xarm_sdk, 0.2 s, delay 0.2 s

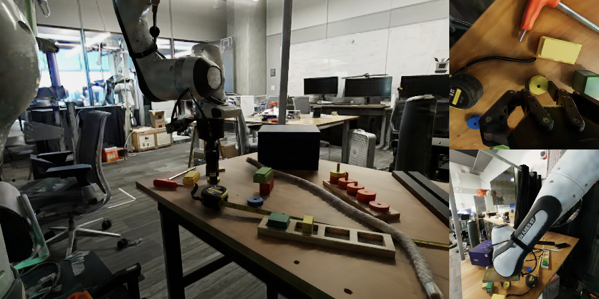R 506 272 19, 1 0 -100, 65 76 1, 36. Camera 61 -304 257, 63 75 -21, 76 -65 -3
arm.set_servo_cartesian([506.3, 272.1, 19.0, 179.6, 0.4, 139.1])
arm.set_gripper_position(378)

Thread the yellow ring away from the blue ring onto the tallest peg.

arm.set_servo_cartesian([549.0, 217.8, 104.8, 181.1, 2.8, 156.1])
arm.set_gripper_position(0)
